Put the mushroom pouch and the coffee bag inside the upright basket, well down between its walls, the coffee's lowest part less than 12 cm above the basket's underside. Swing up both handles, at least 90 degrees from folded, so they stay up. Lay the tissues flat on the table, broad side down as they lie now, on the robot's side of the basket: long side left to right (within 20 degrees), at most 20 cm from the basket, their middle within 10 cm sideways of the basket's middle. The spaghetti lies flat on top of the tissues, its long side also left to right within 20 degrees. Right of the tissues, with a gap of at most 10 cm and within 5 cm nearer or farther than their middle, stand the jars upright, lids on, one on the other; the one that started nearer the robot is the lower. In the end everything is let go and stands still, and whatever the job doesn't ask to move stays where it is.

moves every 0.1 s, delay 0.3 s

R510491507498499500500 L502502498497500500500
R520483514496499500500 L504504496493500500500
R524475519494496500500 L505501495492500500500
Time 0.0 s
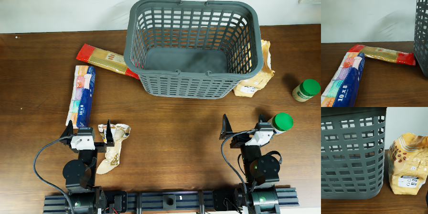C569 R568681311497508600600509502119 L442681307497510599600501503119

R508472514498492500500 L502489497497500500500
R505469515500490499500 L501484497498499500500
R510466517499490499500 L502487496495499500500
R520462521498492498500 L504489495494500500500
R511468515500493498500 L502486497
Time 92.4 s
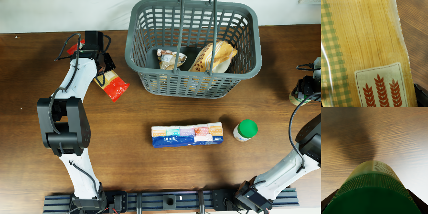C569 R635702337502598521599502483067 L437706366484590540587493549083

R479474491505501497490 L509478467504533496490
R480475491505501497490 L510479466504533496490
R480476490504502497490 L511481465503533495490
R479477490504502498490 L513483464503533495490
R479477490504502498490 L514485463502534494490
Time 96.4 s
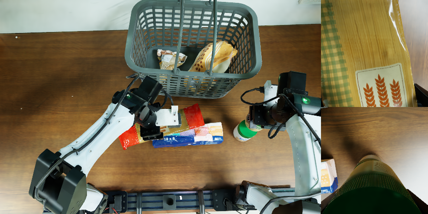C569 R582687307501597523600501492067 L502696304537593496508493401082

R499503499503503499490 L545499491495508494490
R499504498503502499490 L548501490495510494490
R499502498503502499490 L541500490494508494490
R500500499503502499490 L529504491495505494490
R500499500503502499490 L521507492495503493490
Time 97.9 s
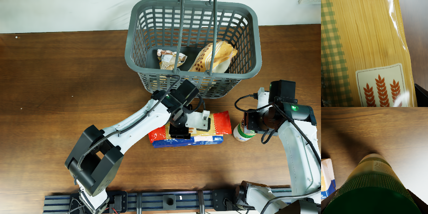C569 R581695306501597523600501492067 L525705306539592493490496401082

R500498499 L505506482491501497490
R500498499 L505505483491501497490
R500498499 L505505483491501497490
R500498499 L505504484492502497490
R501498500 L505503485493502497490
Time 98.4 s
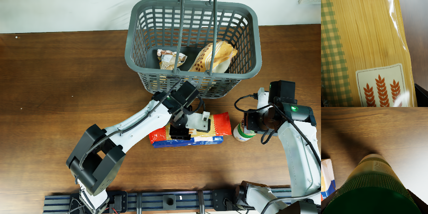C569 R580695306502597524600500492067 L525706305538592492491496401082

L504503489494501498490
L503502491496501498490
L501502494497501499490
L500502495
L500502497
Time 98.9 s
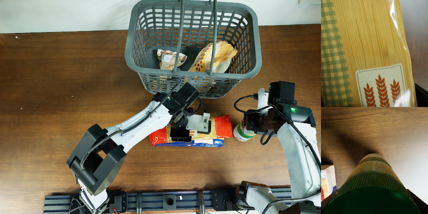C569 R580695306502597524600500490067 L526707303540591488490491401081

L500502498
hold
hold
L499501501
L499501501
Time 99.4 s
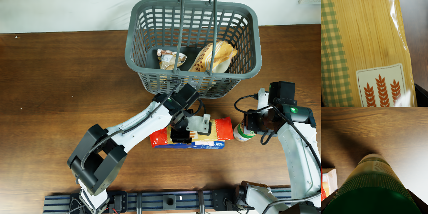C569 R581695306502597524600500490067 L527707301541590486489489401081

L499501501
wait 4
L499495501
L499488500
L500488497500504500490
L501488494501508500490
L503489496502508499490
L505491499503507498490
L505494500503506498490
L505494501503505498490
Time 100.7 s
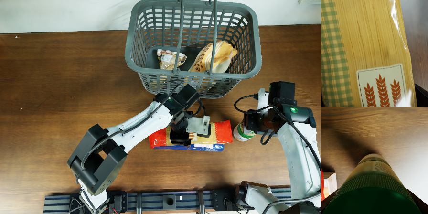C569 R581695306502597524600500490067 L526707299539590482486486402081

L505497501503504498490
L504500502502503498490
L503501501502503498490
L503501502502502499490
L502501501501502499490
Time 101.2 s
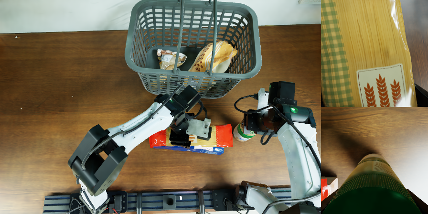C569 R581695306502597524600500490067 L526707297538590481482487403081

L502501501
L502501501
L503500501
L502500501
L502500501
L502500501
hold
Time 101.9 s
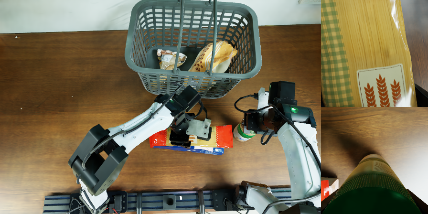C569 R581694306502597525600500490067 L526707297539590481481487403081

hold
L501493501
L501487501
L501480502
L502474503
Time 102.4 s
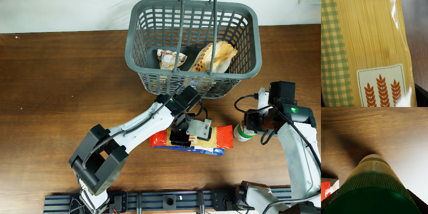C569 R581694306502597525600500490067 L527707297539590481479488403081

L503469504
L505465506503499497490
L506468506504501496490
L506471504505503495490
L506474501505505495490
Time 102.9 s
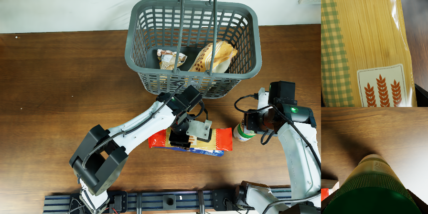C569 R581694306502597525600500490067 L526705295535591477479484404080

L505475502504503495490
L505475505504501495490
L505475507504500495490
L505475508504499495490
L505475508504499495490
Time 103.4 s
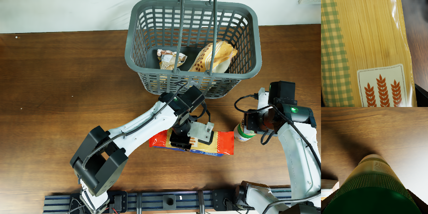C569 R581694306502597525600500490067 L526704294534591475473484405080

L505475508504498495490
L504478507504498495490
L502482505503498496490
L501485503502499497490
L501489503
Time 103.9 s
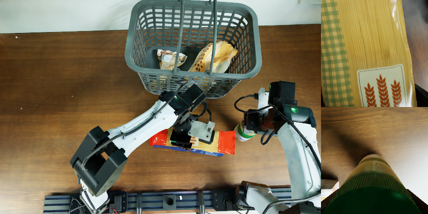C569 R581694306502597525600500490067 L527702294535591477472486405080

L500495501
hold
hold
hold
hold
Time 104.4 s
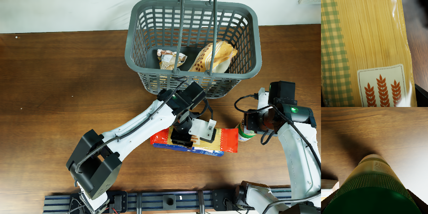C569 R581694306502597525600500490067 L528698295538590478472489405080

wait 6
L499509499
L499515499
L499520499
L497519497
L497519497
L497519497
L497520497
L496519497498499502490
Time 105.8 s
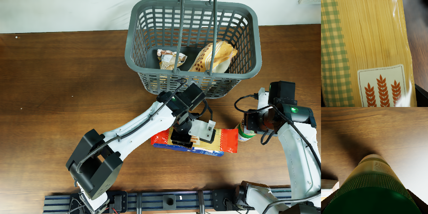C569 R581694306502597525600500490067 L528700295539590479472490405080

L497519497498499502490
L497520497498500502490
L497519497498500503490
L497517497497500503490
L497516497497500503490
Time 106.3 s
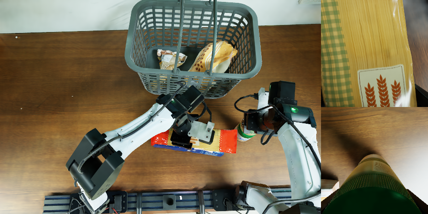C569 R581694306502597525600500490067 L528703295540590480472491404080

L497516497498500503490
L497516497498500503490
L497516497497500503490
L497515497497500503490
L498513498498500502490
L498509498
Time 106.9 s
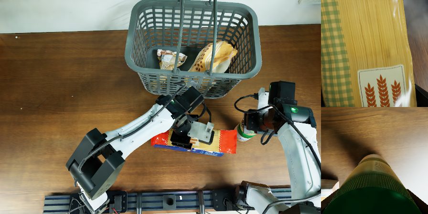C569 R581694306502597525600500490067 L528704295540590480472491404080

L499504499
L499503499
L499503499
L499502500
L499502500
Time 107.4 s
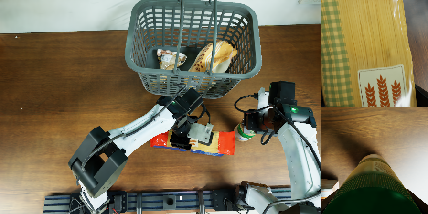C569 R581694306502597525600500490067 L528706295538590479472489405080

L499502500
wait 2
R500500499500500500536 L499501500500500501535
R500500499500500500536 L499501500500500501535
R499500500500500500528 L499501500500500501526
R499502499 L498502501
R500502499 L498502501
R500502499 L498502501
R500502499 L498502502
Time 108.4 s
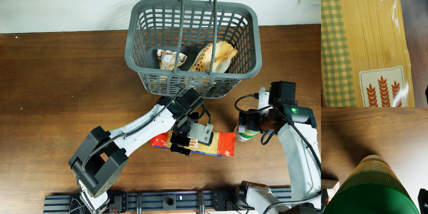C569 R581694306502597526600500490101 L528706294539589478472488405113

R500487499 L498481502
R500471499 L498460501
R501458503 L495442505503497499500
R503455505 L492433508506495496500
R508463503 L480440505507491495500
R512471502502500499500 L473450504507488495500
R515478500 L467463501505487497500
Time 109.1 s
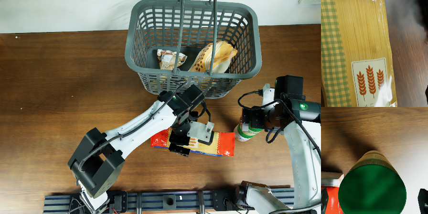C569 R580683305502597524600500490101 L525698292534590474474482405113

R518480499502499499500 L461475495502487500500
R520481499503499499500 L460480493501487501500
R520484498502498499500 L462481493501488501500
R513490499 L473485495502491501500
R511492500501497501500 L477487496502493501500
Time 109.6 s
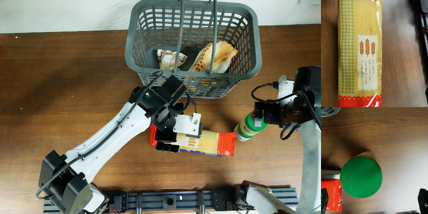C569 R586670305505596528599498489101 L514682293542589483487488402113

R509493500 L478491495501493501500
R509493500501498501500 L478490496502493501500
R508494501 L481490495502494501500
R506496501 L483491495502495501500
R505497501 L485493496501496501500
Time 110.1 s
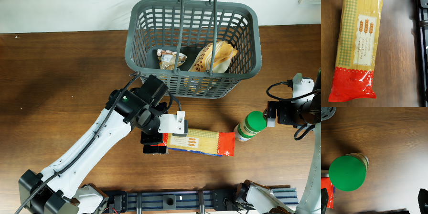C569 R592664304506595531599497489101 L504677292543589488498488401113

R505498501500499501500 L486494497501496501500
R505499501 L487494496501497501500
R505498500 L487494496502497500500
R504499500 L488494496502497500500
R503500501 L491495496
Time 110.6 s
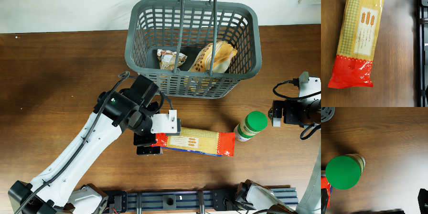C569 R594662303507594532599496490101 L499675291543590491504488401113

R502502502 L494496496
R501502502 L495498496
R501503501 L495498496
R501502501 L495498496
R500503501 L495498496
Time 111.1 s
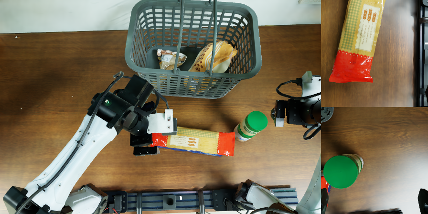C569 R596661303507594533599496491101 L497674291544589492506488401113

R500502501 L496498497
L497499499
L498500499
hold
hold
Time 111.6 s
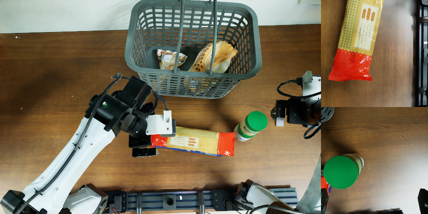C569 R596661303506595532600497491101 L496673290544589493506489401113

hold
hold
hold
hold
hold
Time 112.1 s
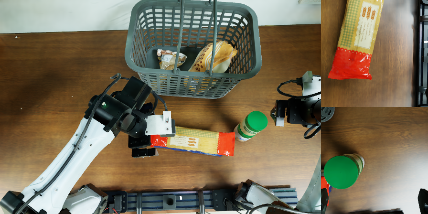C569 R596661303505595532600497491101 L496673290544590493507489401113

hold
hold
hold
hold
hold
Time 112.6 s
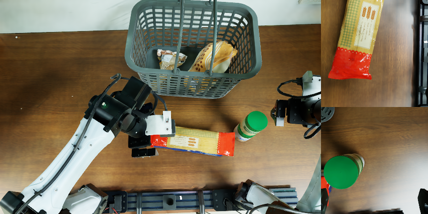C569 R596661303506595532600497491101 L496673290544590493507489401113

hold
hold
hold
hold
hold
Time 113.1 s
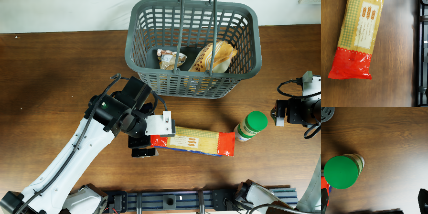C569 R596661303506595532600497491101 L496673290544590493507489401113

done
